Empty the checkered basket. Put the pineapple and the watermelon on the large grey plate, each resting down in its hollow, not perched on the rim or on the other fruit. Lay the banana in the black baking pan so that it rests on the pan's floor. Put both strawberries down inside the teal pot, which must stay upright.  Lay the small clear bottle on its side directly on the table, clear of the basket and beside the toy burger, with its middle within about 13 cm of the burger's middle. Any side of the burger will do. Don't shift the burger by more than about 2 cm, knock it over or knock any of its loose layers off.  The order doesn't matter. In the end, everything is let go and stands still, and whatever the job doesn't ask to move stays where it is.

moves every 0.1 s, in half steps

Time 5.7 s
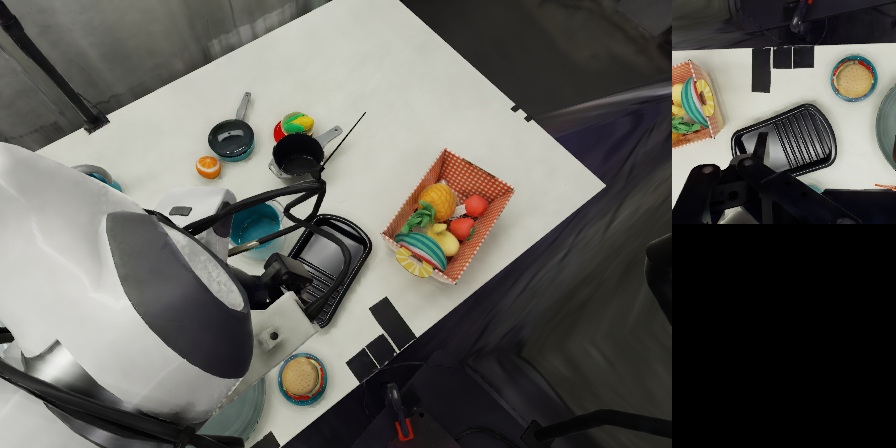C567 R484625267532595498423525442089e544551182

R514510514496488501500
R526520530493478505500
R548538558487458508500
R567550579482444509500
R581558591478436511500
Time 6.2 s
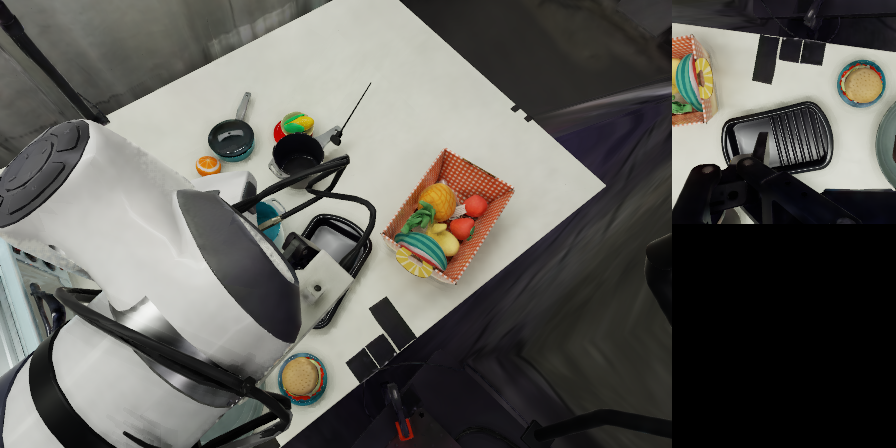C567 R490630274529596497435517426089e545551183

R586564598478430511500
R586564600478428513460
R584564600478426513460
R582564599478424513464
R580562599478424511474
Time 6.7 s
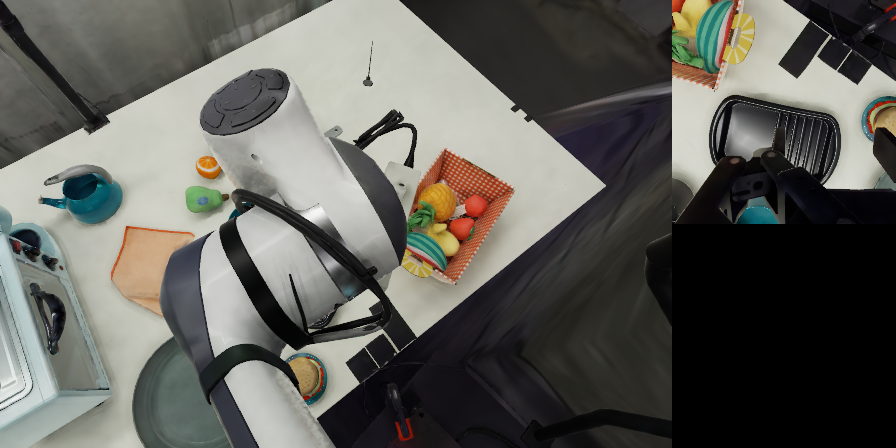C567 R507642291522597493473500404062e544551191

R578562601478424511483
R576562602476426513493
R575560608476426515500
R572558612476426515500
R572558616476426515500
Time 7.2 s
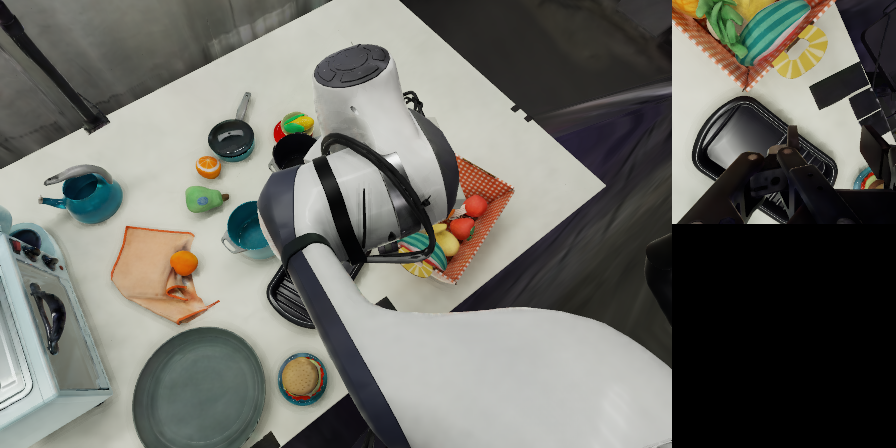C567 R523655307520597488520484403049e539553204

R572560616476428515500
R568558615476430515500
R568558615478432515500
R554548599482444511500
R542538583484454510500
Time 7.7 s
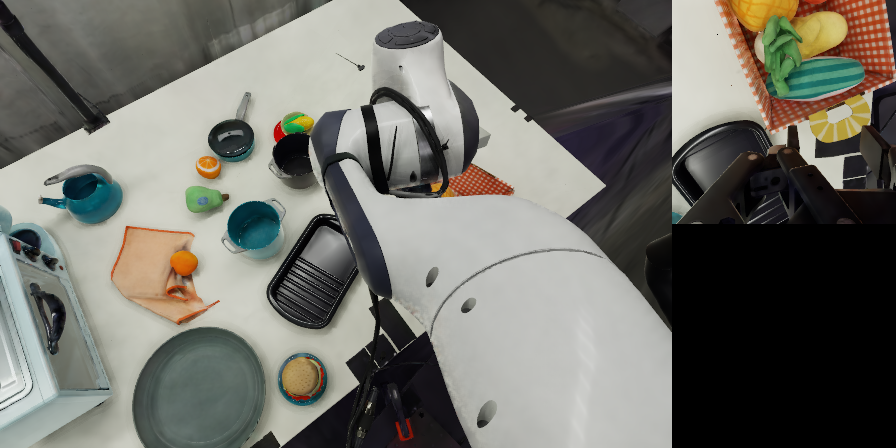C567 R537666323519597482557475422049e532559221

R520520558491470507500
R505504537493482505500
R495494521497490506500
R492488513497494506500
R493488509497496506500
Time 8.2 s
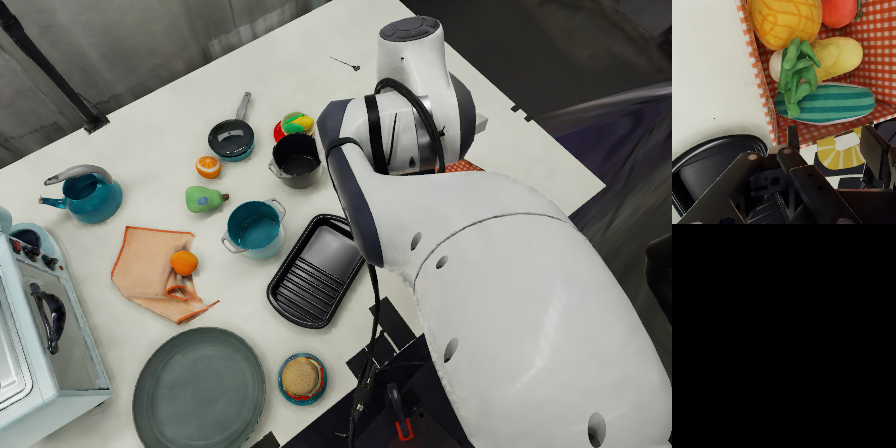C567 R539668328520596482565473429049e530563227

R493490507497498506500
R495494505
R499498506
hold
hold
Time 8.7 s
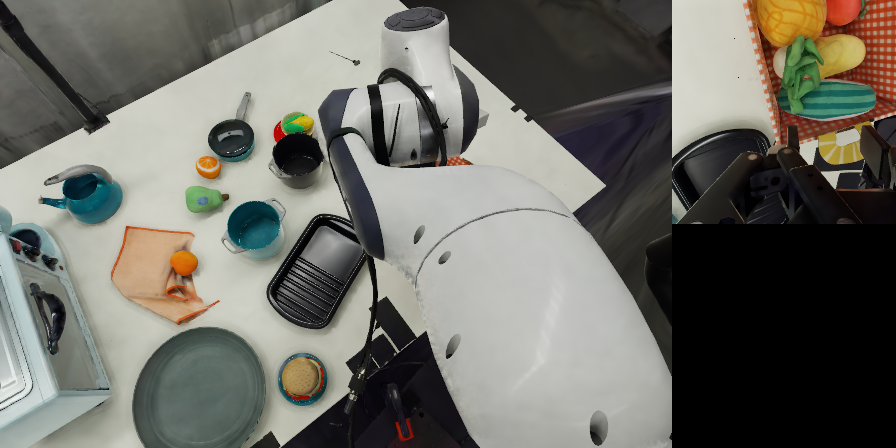C567 R539667329518597481566474430049e530563228

hold
hold
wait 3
R508524503
R515548510
R522576515
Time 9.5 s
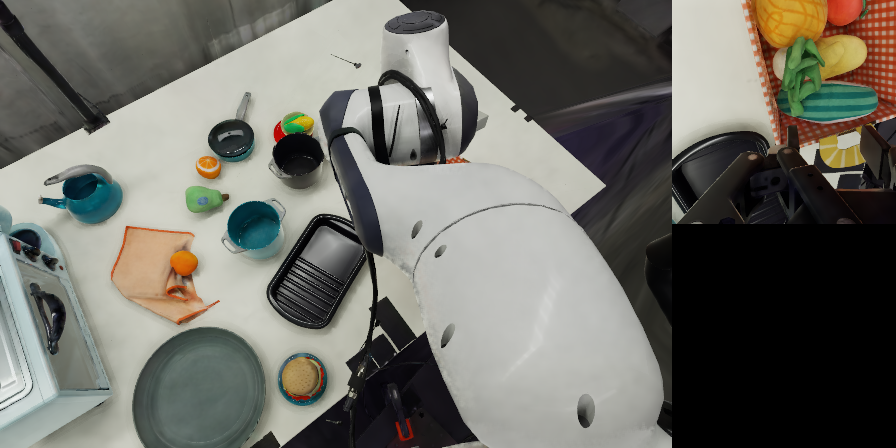C567 R540670329518596480566473430049e530565229

R525596520
R521584519502500500500
R519580511
R513570506
R510556503
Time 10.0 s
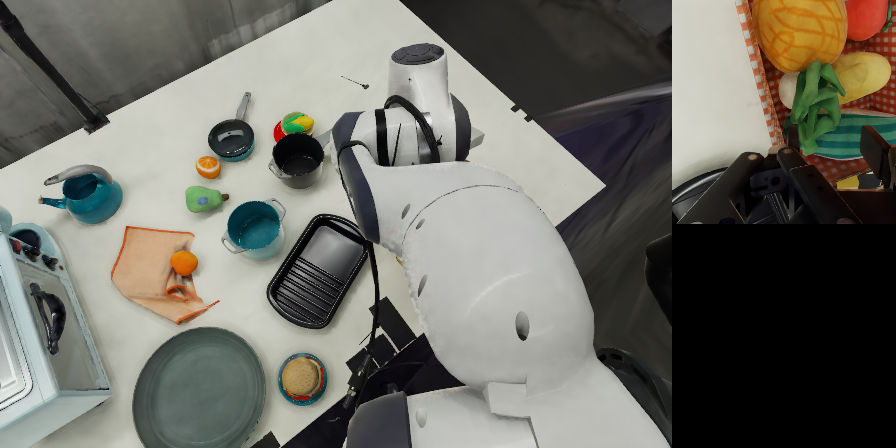C567 R544685331518596478565472429049e529570236

R507550497
R505544495
R505538493506500501500
R505534493506500501500
R503530494
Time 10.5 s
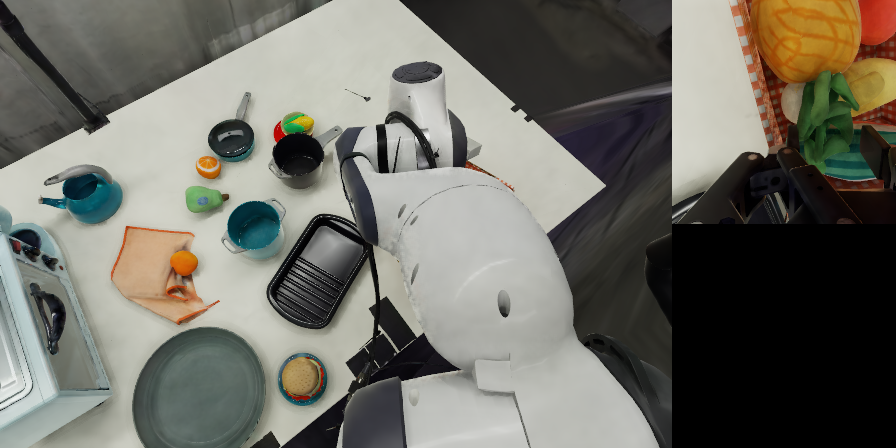C567 R545691330518596478565472429049e529572238

R503526494
R501526494
R501524494
R503516494506498501490
R503506494506498501490
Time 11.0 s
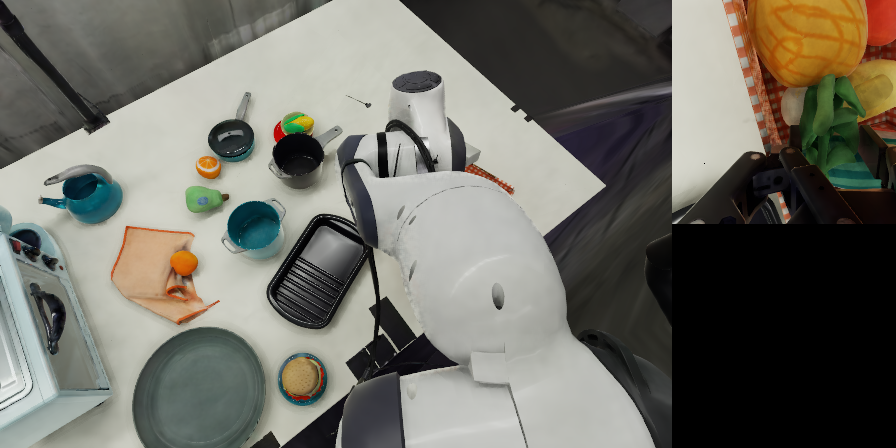C567 R546695330518596478565472429043e529572239

R503502496506498501460
R503502496506498501461
R503502496506498501464
R501502496506498501470
R501502496506498501470
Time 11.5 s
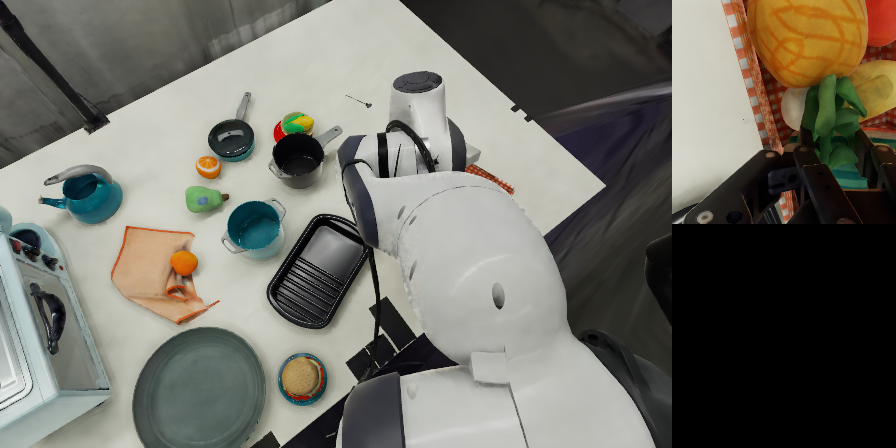C567 R546695330518596479565472429031e529572239

R501502496506498501469
R501500494
R501498494
R501496496
R499496496
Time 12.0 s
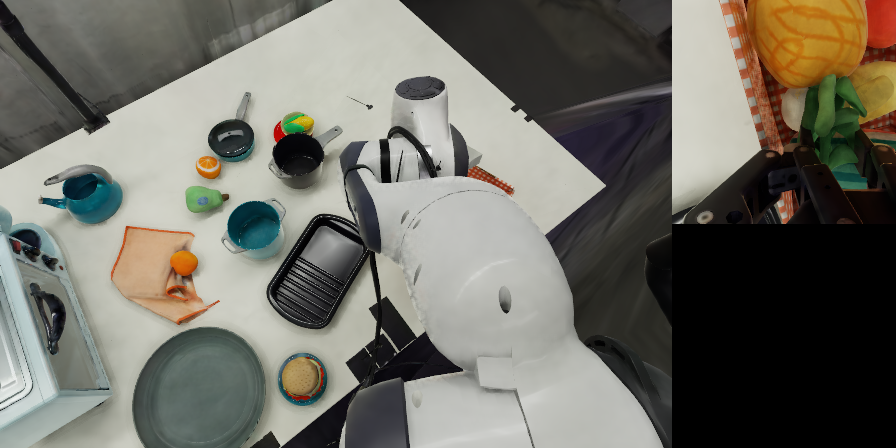C567 R546695330517597481565474429031e529571238

R499496496
R500496498
R500498498
hold
R505468495
R509436493
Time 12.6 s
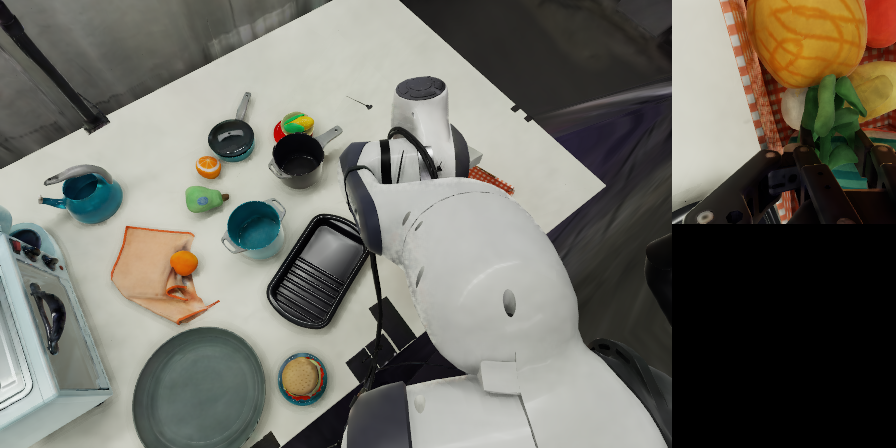C567 R546694329518597482566475429031e530570236

R509392491
R510358489
R491340480
R474338472
R429376445500524498490
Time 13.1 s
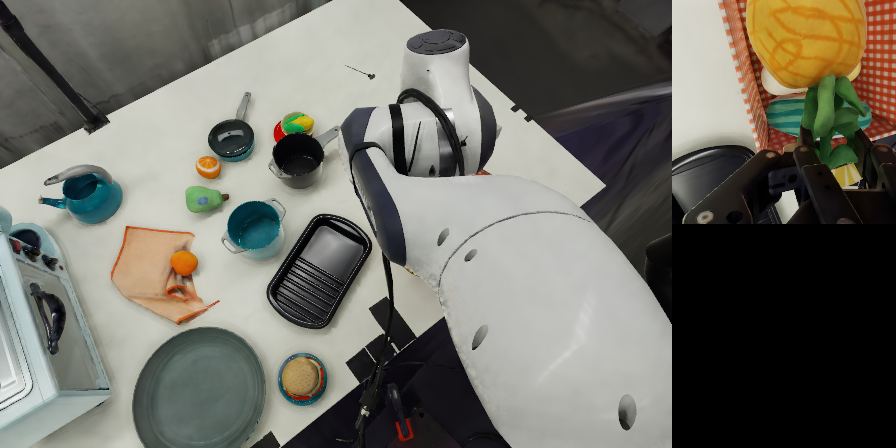C567 R544670327517597482567476429031e533562226

R392418423504546499490
R365464405507558497490
R351494389507560497490
R348508382508560499490
R348510384510562500490
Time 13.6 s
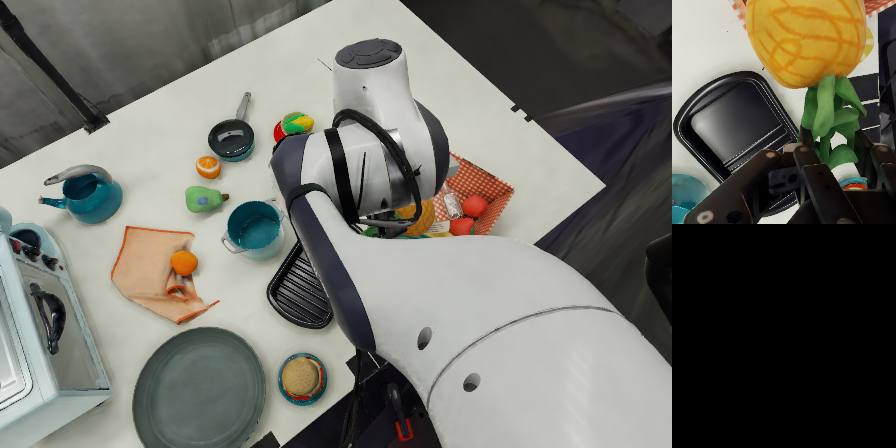C567 R518663310513598482542478412031e534555212

R349508386512562502490
R349506388514564504490
R349506390514564504490
R348506392514564504490
R348506392512564504490
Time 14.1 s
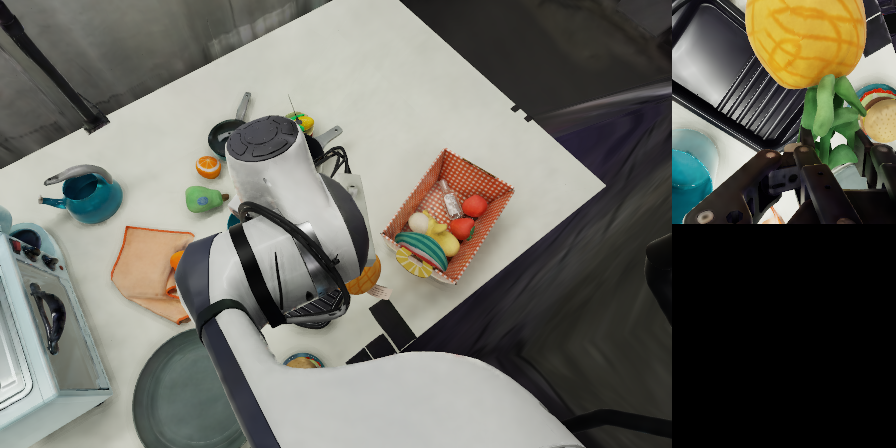C567 R488665289508599487510486401031e535552200

R346506394512564504490
R346506396512562504490
R345506398512562504490
R347512400510564503490
R347518402510566503490
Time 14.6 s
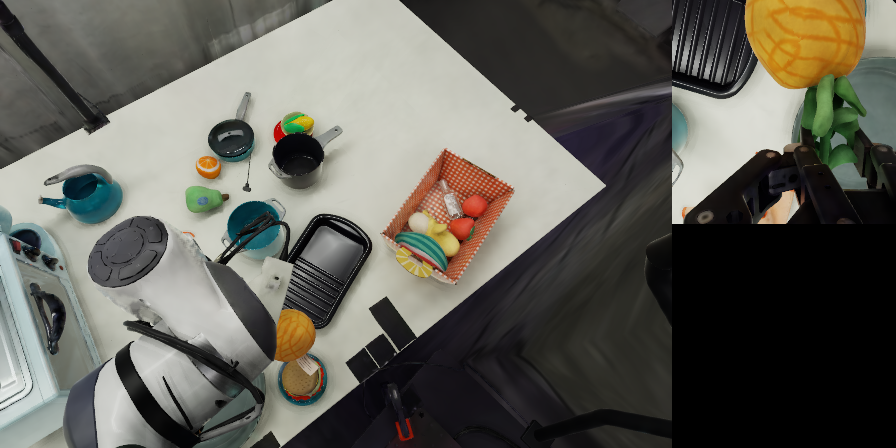C567 R459666267503600494476495403031e533551194

R348534406510566503490
R346550408508564503490
R355576417506556503490
R361594427504548501490
R386594451502538498490
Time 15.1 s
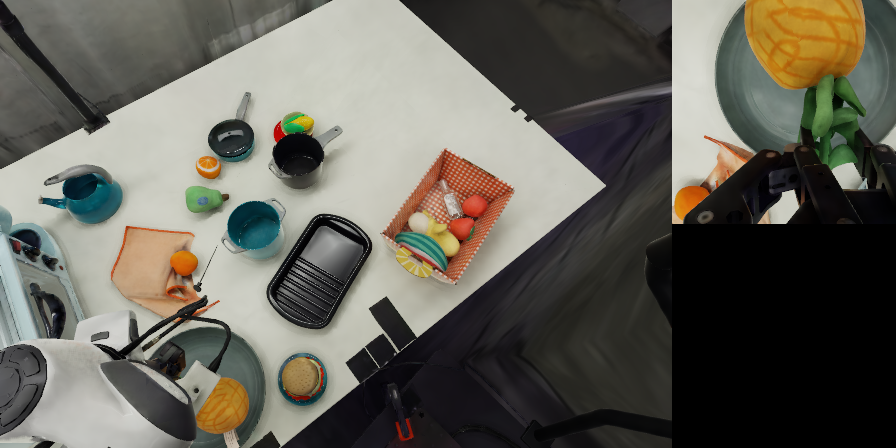C567 R434675247499600500447499415031e526553195

R405586470500532498490
R434558496500522498490
R456534512500516498490
R469516518500512500490
R475508517500510500490
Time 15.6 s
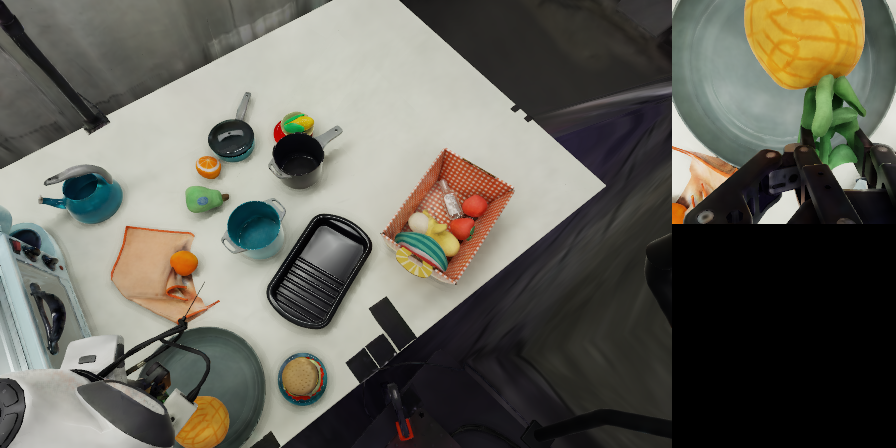C567 R426684243500600500441500419031e517556199

R480506515500510500490
R482506515498508498490
R484508514498506498490
R490508511
R497508506
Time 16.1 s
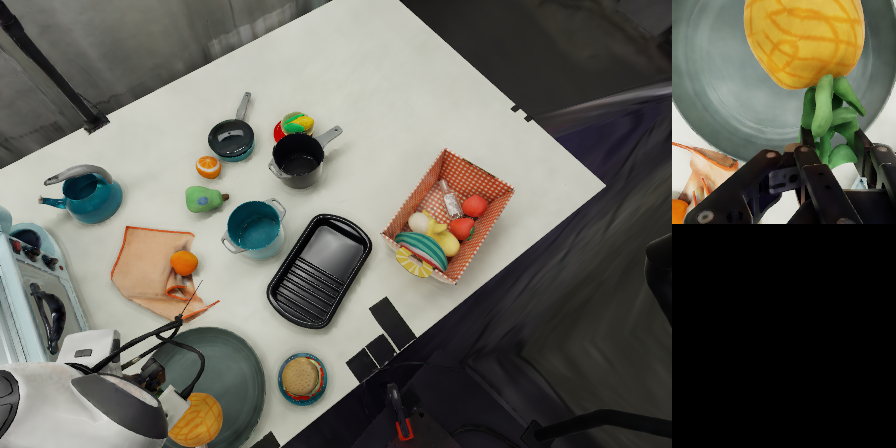C567 R423684245499600500438499421031e516557201

hold
R505498497
R505494495
R503494494
R505494497
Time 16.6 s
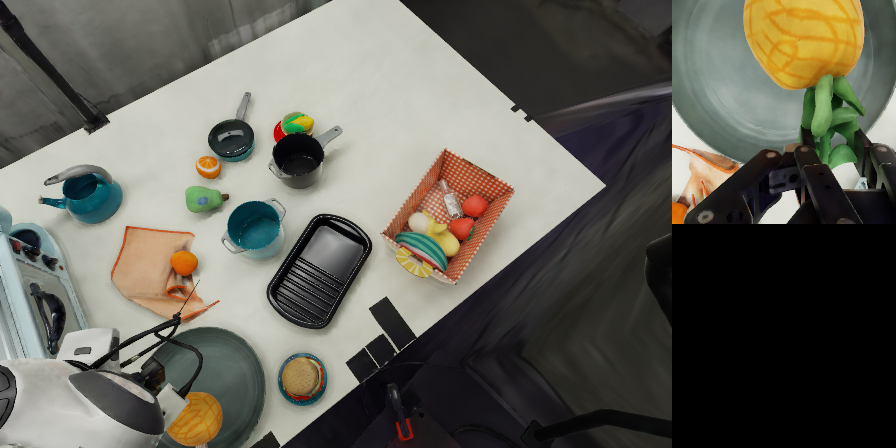C567 R423685245500600499438500422030e514557202

R504496499
R504496499
R504496499
R504496499
R504496499
R504496499
R504498499
R504500499
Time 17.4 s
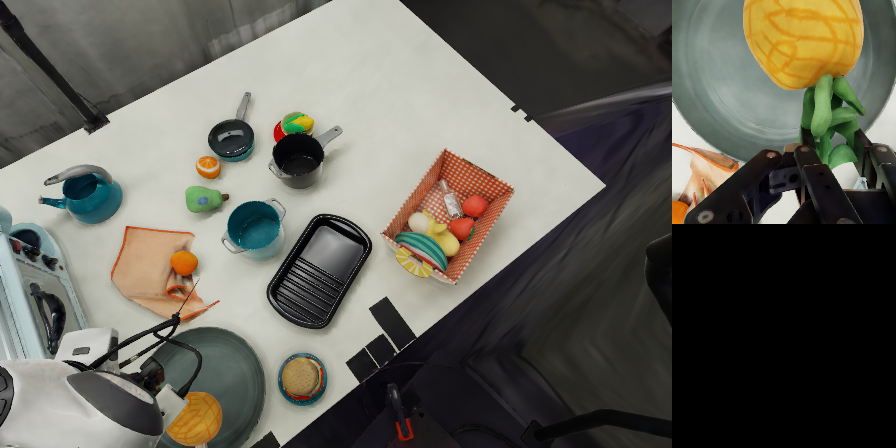C567 R423684245500600499438500422030e515557201

R504502499
R504502499
R502502498
hold
hold
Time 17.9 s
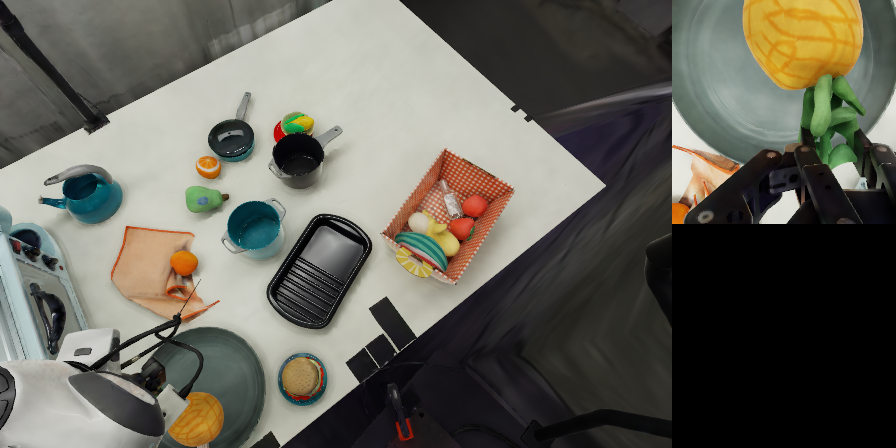C567 R424685245501600499438500422030e515557201

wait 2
R498518500
R498532498
R498542498
R492546501
R490546502
R487542504
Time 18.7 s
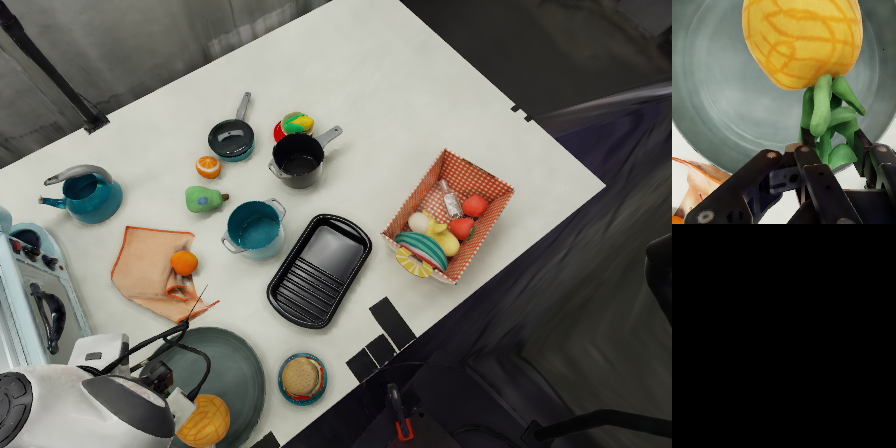C567 R426689244501600499439500421030e514557202

R485538506
R485536506
R485534506
R485534506
R485530506
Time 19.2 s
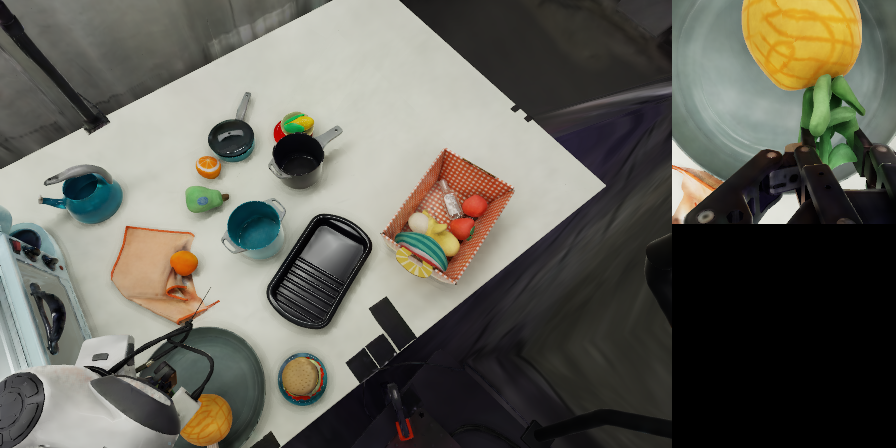C567 R425693244501600499439500421030e512559203

R485524506502502502534
R485518506502502502534
R485516504502502502534
R487514504502502502525
R487514504500502502516
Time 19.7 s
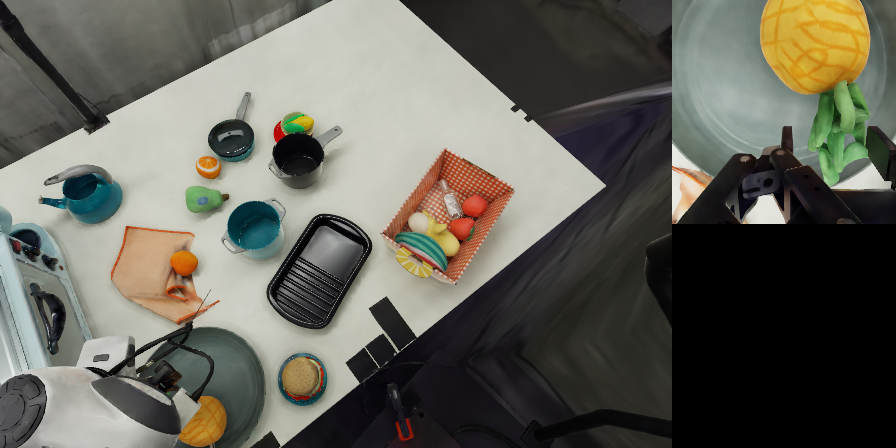C567 R425694244501600500438500421061e511559204

R489514504500502502507
R491512505
R491506503
R493502503
R493496503
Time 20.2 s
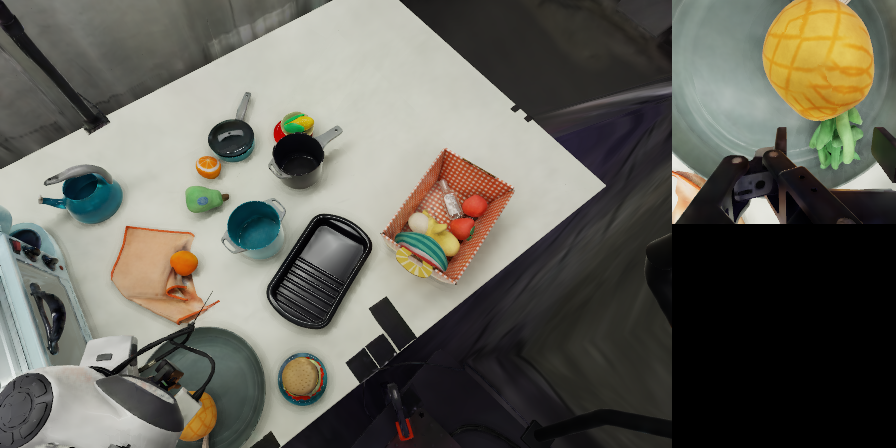C567 R424696244500600500438500422064e510560205

R496496501
hold
hold
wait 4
R502468498
R502436498
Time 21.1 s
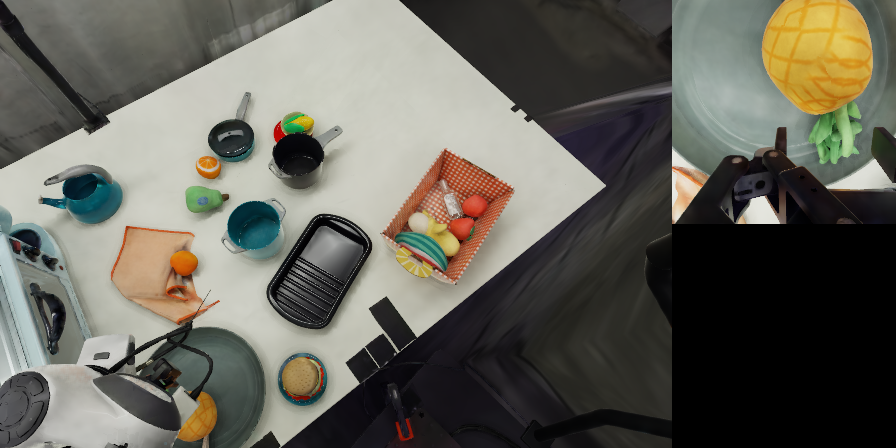C567 R423695245500600500438500422064e511559204

R515386506
R529344510
R576344530
R618362550
R656408568495496503500
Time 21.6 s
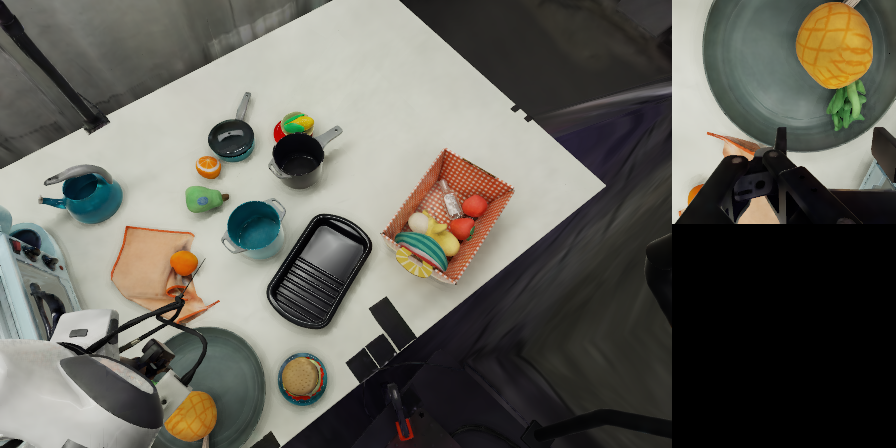C567 R430672252501600501436502423064e522554198

R679448573495496503500
R686476570493496503489
R684490566493496505489
R679492563495496505493
R675490563495494507500
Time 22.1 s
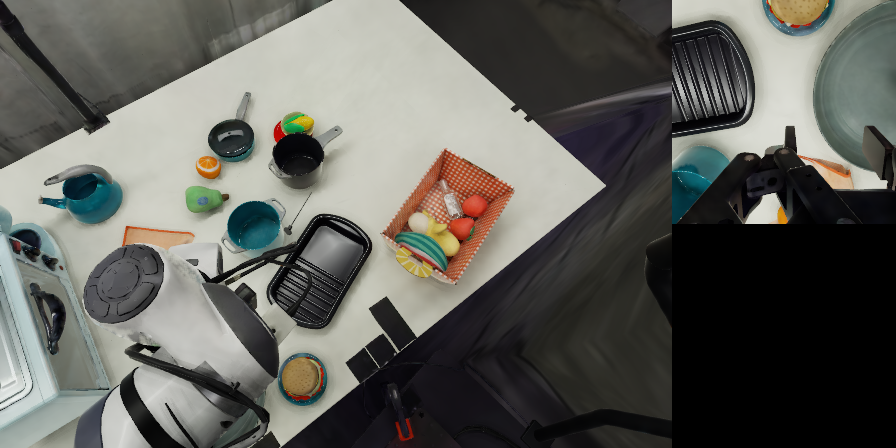C567 R463668271502600500435501424053e536551192

R670488564497494508500
R668486566497494506500
R668488566497494506500
R668490568497494504500
R667494570497494504500
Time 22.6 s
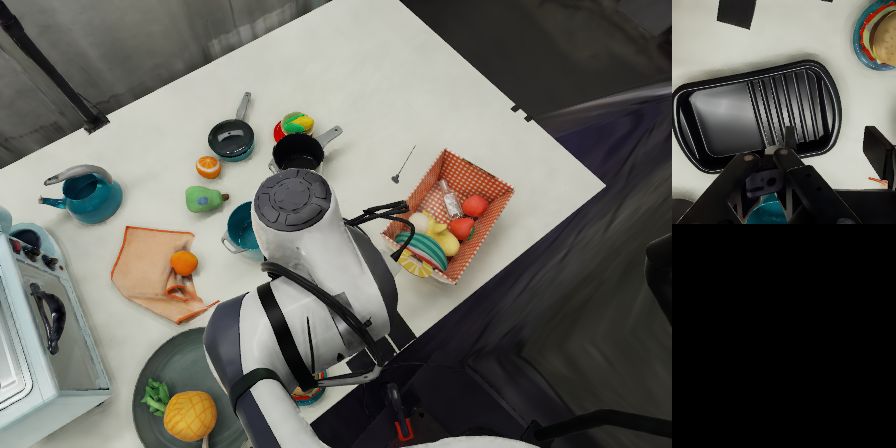C567 R495666288499600498434498425053e543551191

R665496571499492504500
R662498577500492502500
R659502583498492502500
R657510588498492502500
R658518595496492499500
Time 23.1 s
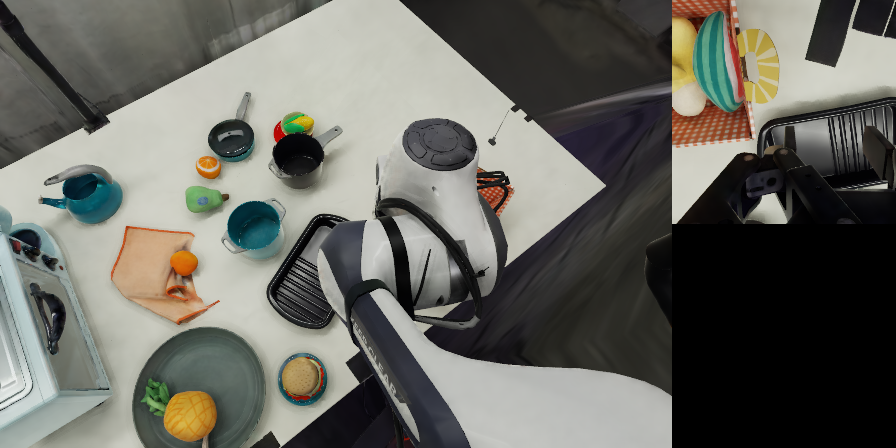C567 R527666302498600499434498425053e545551195

R652524594496494501500
R644528594495494503500
R615526580495494503500
R591524568495494503500
R548516546497494504500
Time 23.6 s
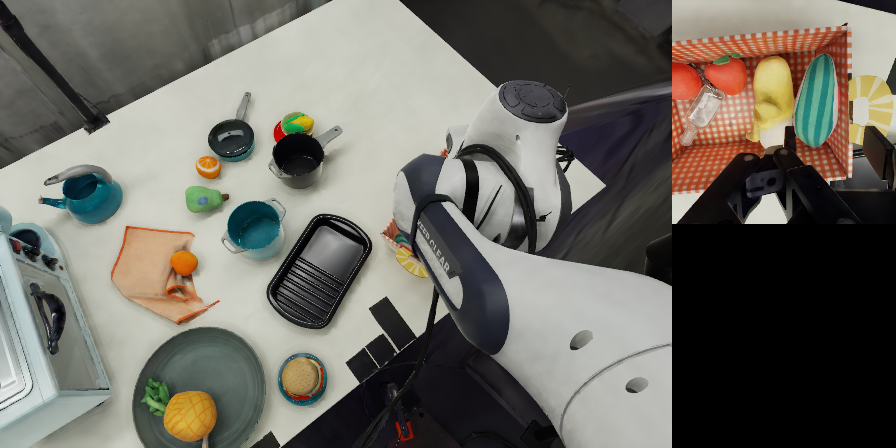C567 R552670316500600498434498425053e542554209

R518510527497494504500
R500504512499494506500
R495500505499494506500
R493498503499494508500
R494496501499494508500
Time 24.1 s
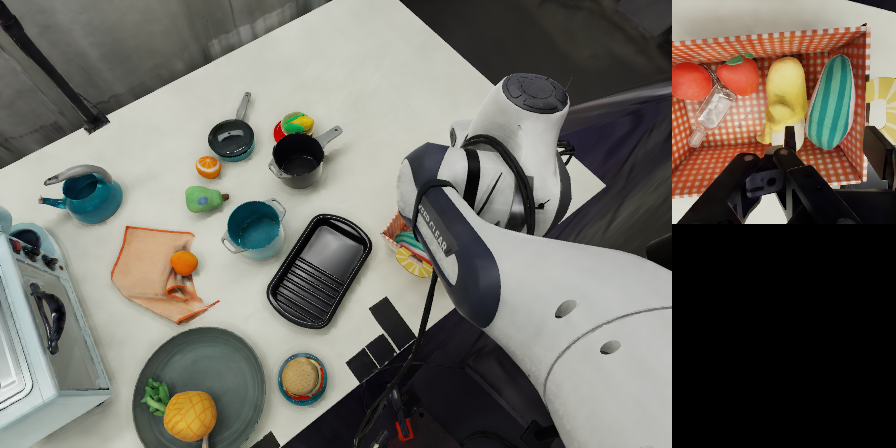C567 R554671319500600497435498424053e541555212

R498498502499496506500
hold
hold
hold
hold
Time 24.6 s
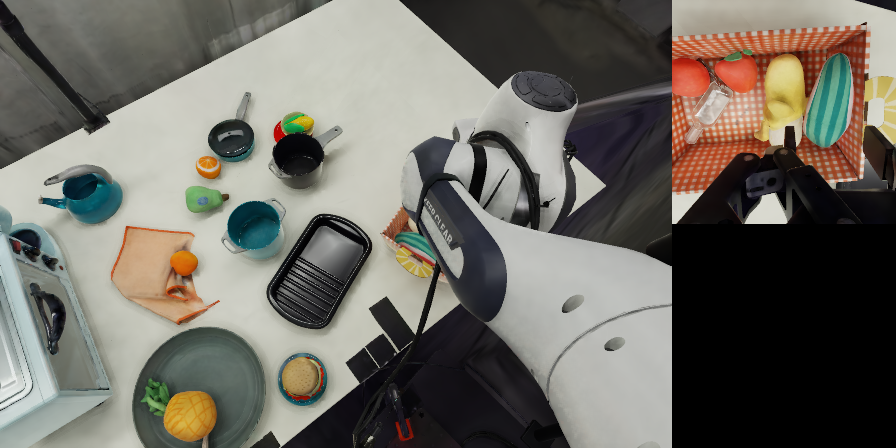C567 R554671319498600497437496423053e541555213

hold
hold
hold
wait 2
R496516499493500507500
R494534501484500512500
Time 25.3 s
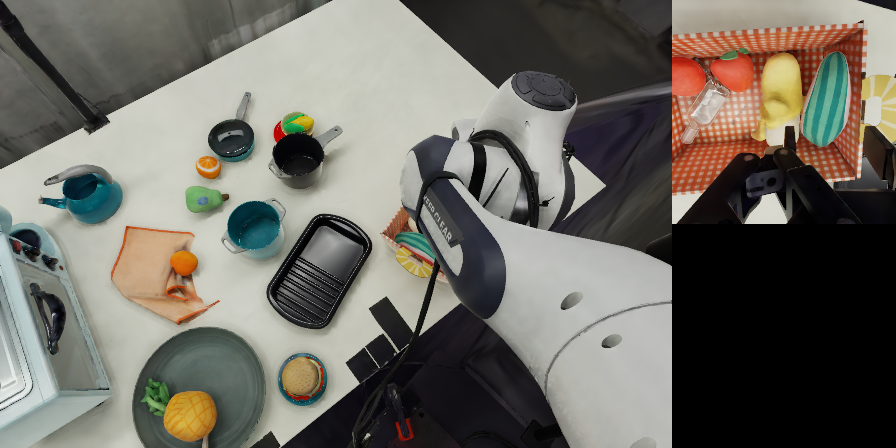C567 R553672318495600495437493423053e541556214

R493554503475498518500
R495568507468498524500
R497582510475498518500
R498584512482498511500
R499566510489498504500
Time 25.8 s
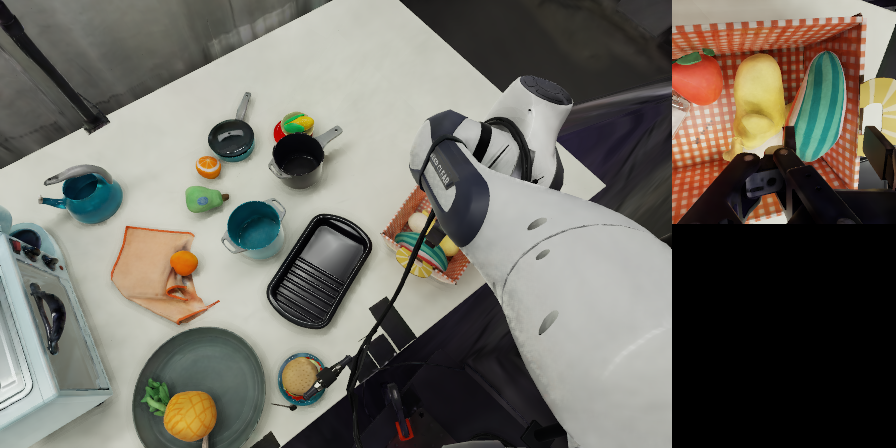C567 R551684318483596480439474425053e538562227

R493552503494498501500
R494538501
R494530497
R498526500
R504518503
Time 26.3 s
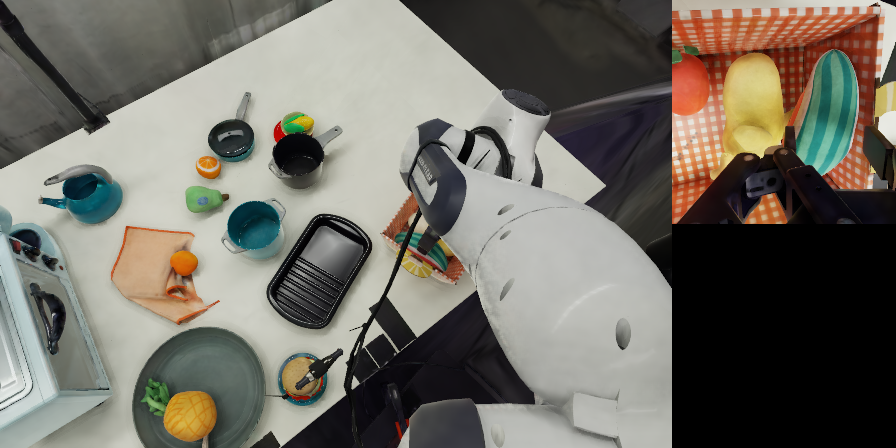C567 R549691317482595476440470426053e536566232

R506518503
R506520501
R504522501
R502524498
R503526496
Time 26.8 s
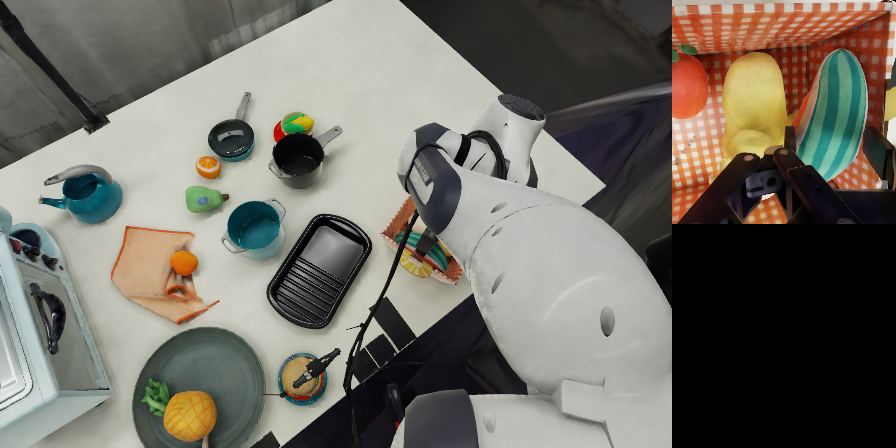C567 R549694317482595476440470426053e536567234

R503522496
R505514497
R505508497
R505506497
R505506497
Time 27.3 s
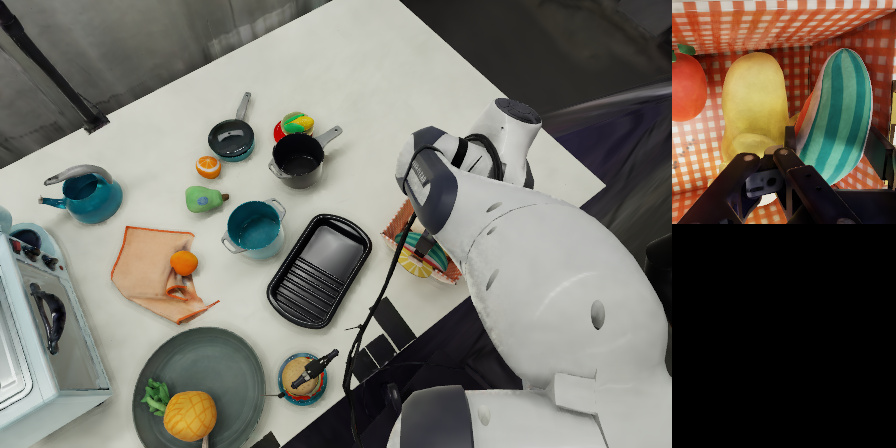C567 R549696317482595476440470426053e536567234

R505506497
R503504496
hold
R501498496
R499496496
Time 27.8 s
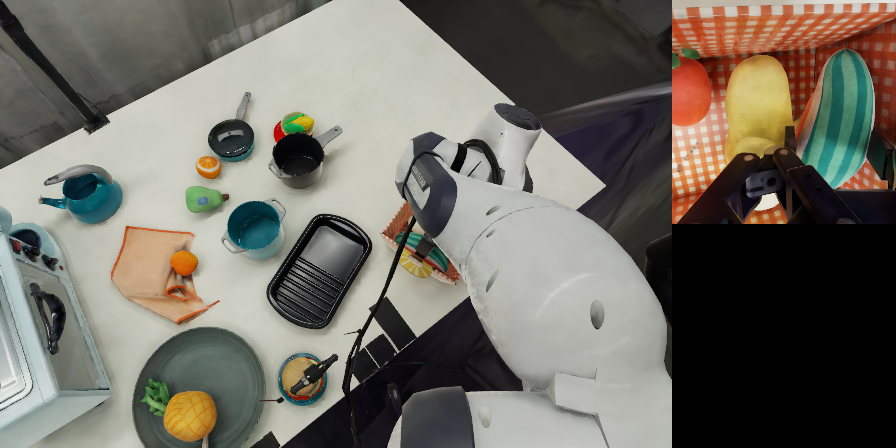C567 R549697317483596478439472426053e536567234

R499494496
R498496498
R498496498
R498498498
hold
hold
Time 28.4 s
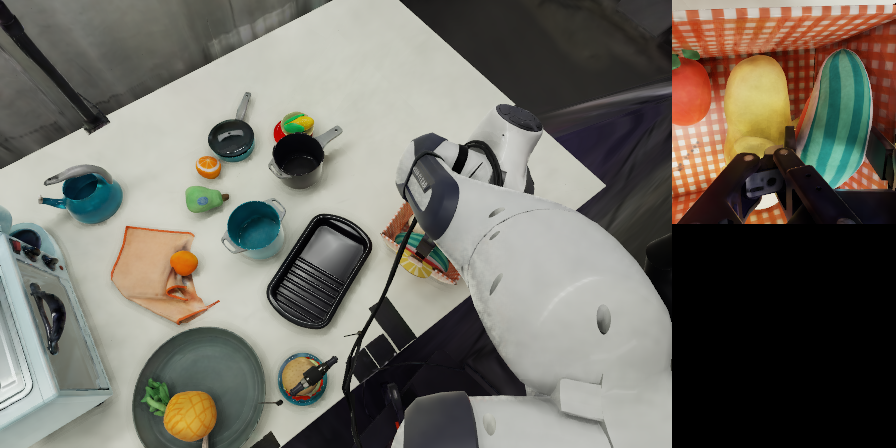C567 R549697316483596479439472425053e536567233

R498498498500500500460
R498498498500500500460
R498498500500500500460
R500500500500500500460
R500500500500500500460
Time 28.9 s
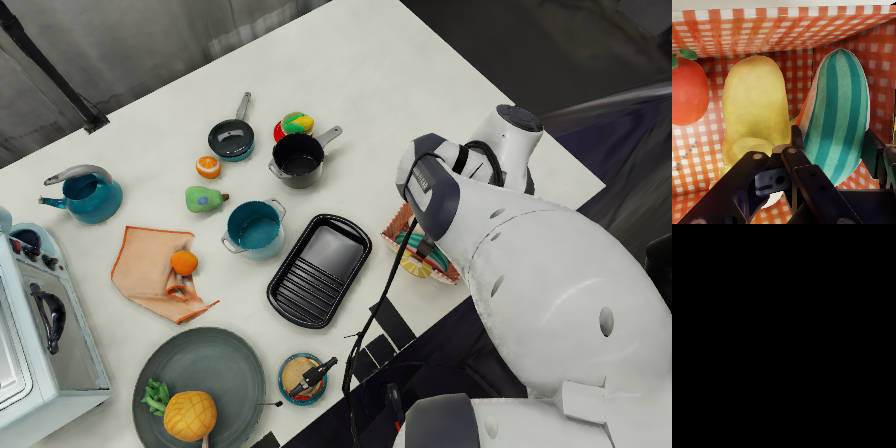C567 R549696316482596479439472425044e536566233

R500500500500500500460
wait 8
R500468500
R500438498
R501392496
R503356494
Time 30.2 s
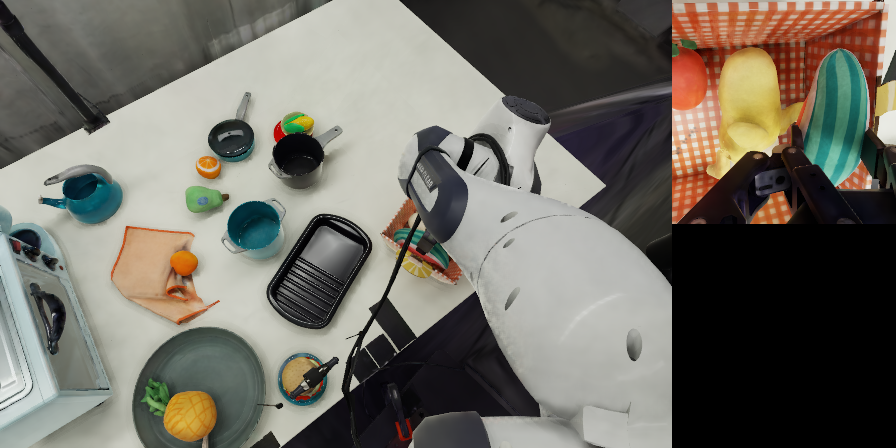C567 R548689316481596480441472424044e537564229

R494334487
R485328482497502495490
R442364453494506501490
R405404429491510507490
R374454408488510512490
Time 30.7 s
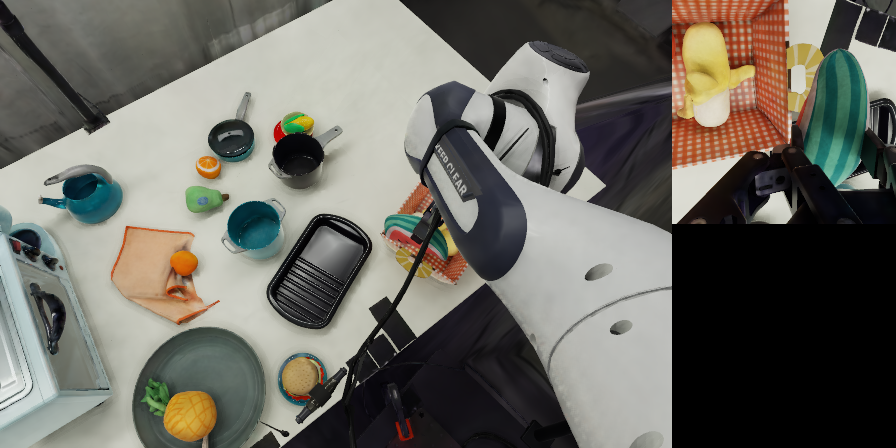C567 R538663311476595479442469425044e541556214

R356488393486512514490
R347506388487512516490
R347510390489514517490
R348510394491514517490
R349508398493516517490
